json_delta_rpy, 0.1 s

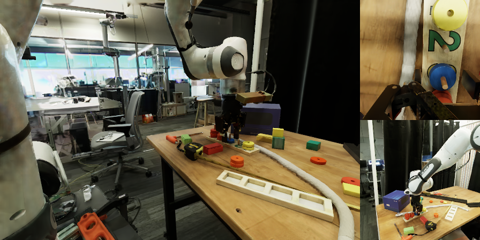R 611 64 26, 0 0 -100, -99 13 0, 56. Camera 63 -302 246, 62 75 -22, 76 -65 -3

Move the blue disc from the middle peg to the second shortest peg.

{"arm": {"position": {"x": -0.2, "y": 0.2, "z": -0.4}, "grip": 0.68}}
